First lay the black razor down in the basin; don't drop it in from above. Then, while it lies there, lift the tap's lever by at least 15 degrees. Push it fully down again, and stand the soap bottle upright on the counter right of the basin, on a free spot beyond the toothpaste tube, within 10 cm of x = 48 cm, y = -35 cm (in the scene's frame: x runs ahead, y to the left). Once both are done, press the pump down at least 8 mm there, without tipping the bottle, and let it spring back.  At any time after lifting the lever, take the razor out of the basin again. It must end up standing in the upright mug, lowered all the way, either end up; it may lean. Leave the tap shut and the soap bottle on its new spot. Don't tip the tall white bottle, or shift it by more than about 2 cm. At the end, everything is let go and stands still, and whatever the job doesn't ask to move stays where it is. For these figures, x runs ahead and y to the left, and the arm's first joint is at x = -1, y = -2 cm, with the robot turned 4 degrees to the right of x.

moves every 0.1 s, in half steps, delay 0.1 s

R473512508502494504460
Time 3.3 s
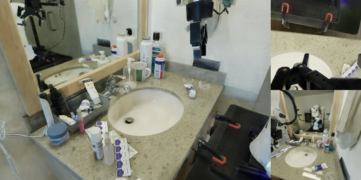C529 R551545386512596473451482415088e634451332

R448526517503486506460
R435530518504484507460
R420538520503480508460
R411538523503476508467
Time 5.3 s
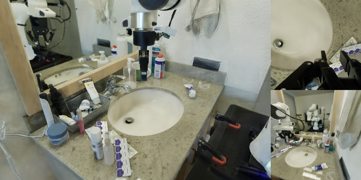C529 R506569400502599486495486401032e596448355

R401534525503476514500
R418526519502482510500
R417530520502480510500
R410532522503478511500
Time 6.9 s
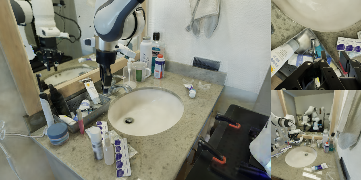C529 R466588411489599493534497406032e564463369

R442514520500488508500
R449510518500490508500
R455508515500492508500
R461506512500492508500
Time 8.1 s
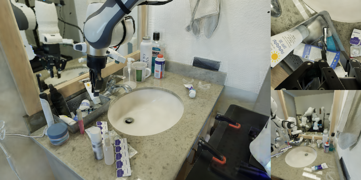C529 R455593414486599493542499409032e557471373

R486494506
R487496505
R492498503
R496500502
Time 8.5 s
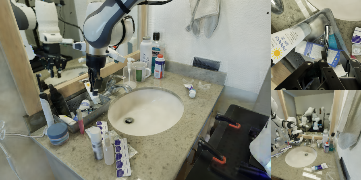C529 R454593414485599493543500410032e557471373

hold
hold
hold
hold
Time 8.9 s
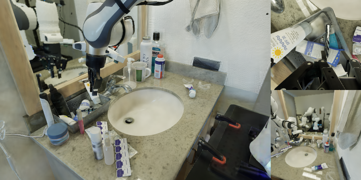C529 R453593415484598493543500410032e557471374

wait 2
R500530500
R499558499
R499558499
R499566499499498499500
R496560499
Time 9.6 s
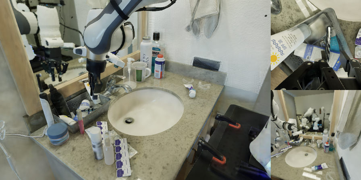C529 R453599414484598493543500410032e555474375

R494552500
R493544502
R492536500
R492530500
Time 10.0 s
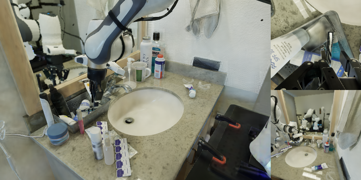C529 R453607414485599492544500410032e552478376

R493524499
R493522499
R493518499
R493518499
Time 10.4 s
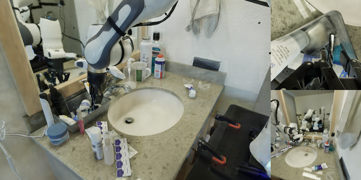C529 R452611414485599492544500410032e550480377

R494518500
R494514500
R497510500
R497506500
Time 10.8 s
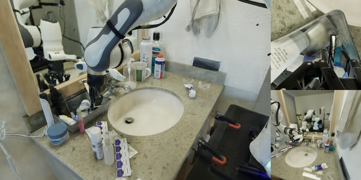C529 R452613414485598492544500410032e550482378

R499504499
R499504499
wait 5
R500502500500498500468
R500502500500498500468
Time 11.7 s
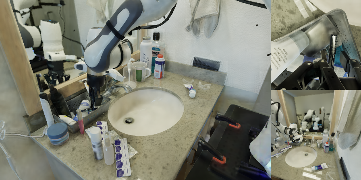C529 R452613414484598492544500410031e549482378

R500502500500498500471
R501504501500500500481
R503504503500500500485
R503504503500500500485
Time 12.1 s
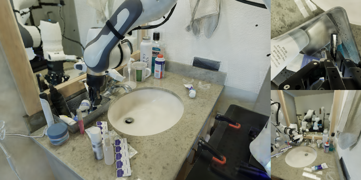C529 R451613413484598492545500411015e549482378

R503504503500500500485
R503504503
R503504503
R503504503
R503504503
R509468505
R514432508
R538396512501498499490
R560364513501494499490
R592380508500488497490
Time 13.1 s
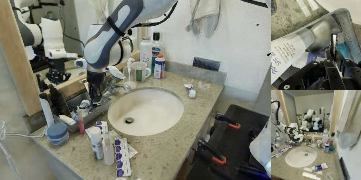C529 R451609416483598493545501411015e551480378

R617410502498484496490
R633446497497482494490
R636470492497482494490
R633480492498482496490
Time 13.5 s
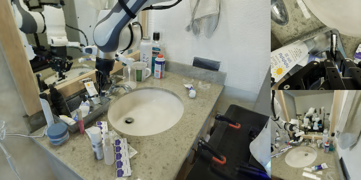C529 R460599420483598492550502414015e559471377

R627482492500482497490
R592476488500486500490
R590476490500486500490
R592476491501486501490
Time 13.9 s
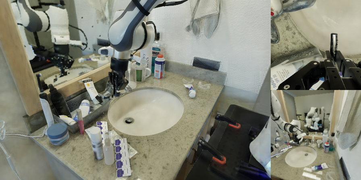C529 R478600422486598489558499419015e567466378

R602480495501484501490
R583478494501488501490
R586488494501488501490
R586496494501486501490
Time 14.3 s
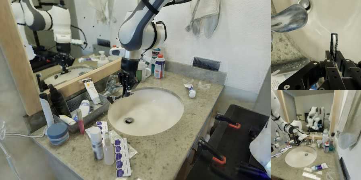C529 R489601424487598488564499423015e571463379

R595506494501482501490
R592524497500482500490
R585536498500484503490
R575546497500484503490
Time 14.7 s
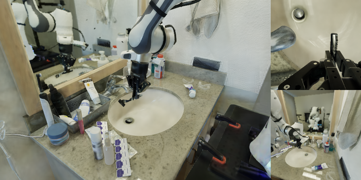C529 R499606425488598487570499428015e574462380

R555562495500486503490
R539576494499488501490
R527584495499488501490
R514560494499492501490
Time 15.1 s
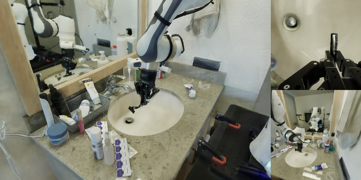C529 R509617426488598486575500434015e574465385

R507560498499492501490
R500562503500492503490
R497572506500492503490
R496556504
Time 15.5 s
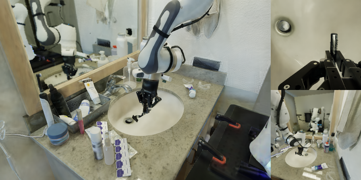C529 R512628426488598485578500438015e571471391

R496562504499494501490
R497566506497494503490
R496566507497492503490
R496558507500494503490
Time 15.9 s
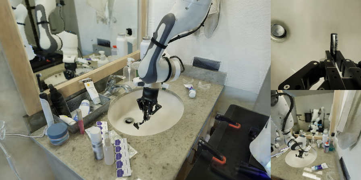C529 R513639426488598484580499440015e568479397

R496550507
R493540504
R492532503500496500490
R493524504
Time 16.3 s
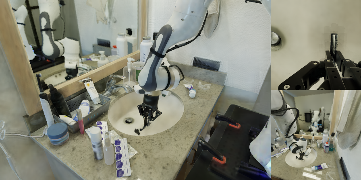C529 R513649426488598483581500441015e566487402

R493516507
R493512507
R496510507
R497510506
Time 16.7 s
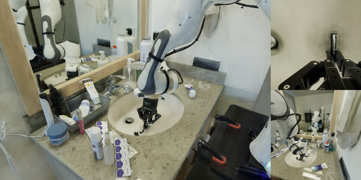C529 R513652426488598482581499441015e564490403

R497510506
R497506506
R499502504
hold
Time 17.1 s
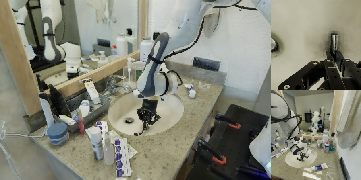C529 R512655427488598483581500441015e564492404

hold
hold
hold
R504500498
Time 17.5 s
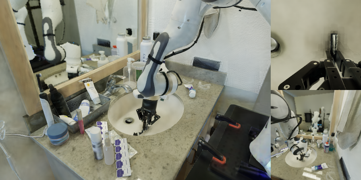C529 R512655427488598483581500442015e564492404

R504500498
R503500497
R503500497
R503490497500502500537
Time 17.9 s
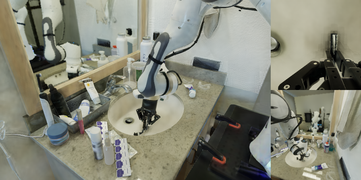C529 R512655427488598483582500443015e564492405

R503482497500502500537
R503448497500502500537
R500412497500504500527
R497376500499520501518
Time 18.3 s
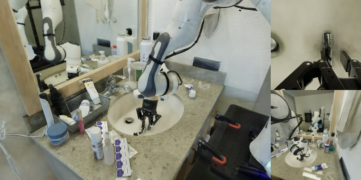C529 R512654427488598483582500443038e565491404

R500350500497536500509
R506342497497548500500
R510344493497554500500
R510352487497558500500
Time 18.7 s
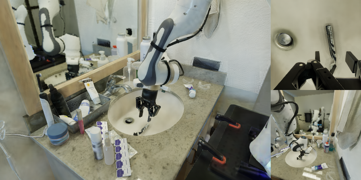C529 R511642430485598486574502433052e568483401

R510358484496558499500
R508362486496558499500
R505362486497558500500
R507362487497560500500
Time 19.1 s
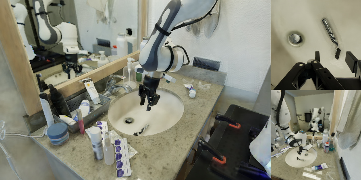C529 R510623432481598491550501413052e574469391

R507362487497560500500
R507364484497560500500
R505364486496560502500
R498372487497560503500
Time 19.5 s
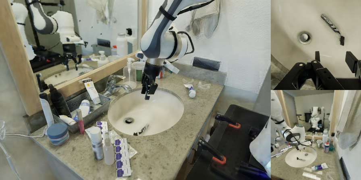C529 R510607433479598496522501403052e579460380

R494380492497560503500
R484400499499558501500
R475416506497558500500
R459440516496558502500
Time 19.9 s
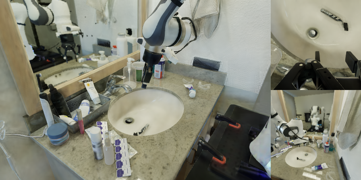C529 R508593435478597503493502400052e583455372

R444456527497558503500
R429472537497558503500
R417486546497558503500
R433496535499542501500
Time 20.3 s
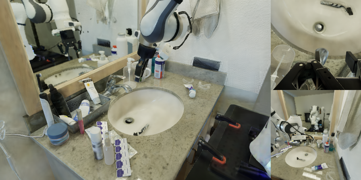C529 R501588440478597510465502406052e582455371

R434506537497534500500
R440510537497528500500
R441508538497526500500
R451502528499520499500
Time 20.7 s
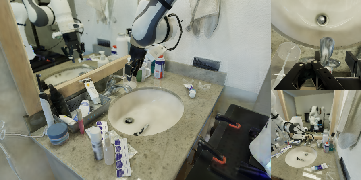C529 R493590445479597513449501414052e576458374

R457502522499512499500
R462500516499508499500
R466500515
R471498513
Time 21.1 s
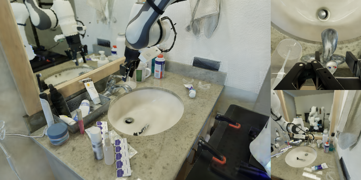C529 R488593449480597514444501417052e571462376

R473496510
R473496508
R475494506
R475494506
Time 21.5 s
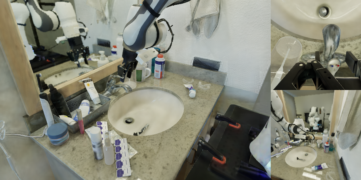C529 R486595451480597515444501417052e568464378

R477490503
R482488499
R486486497
R487484496
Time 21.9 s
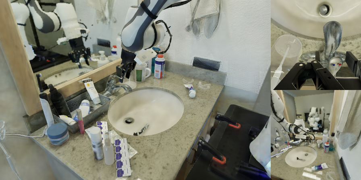C529 R484596452480597515444501417052e567466379

R489482495
R489482495
R491484495
R494488494
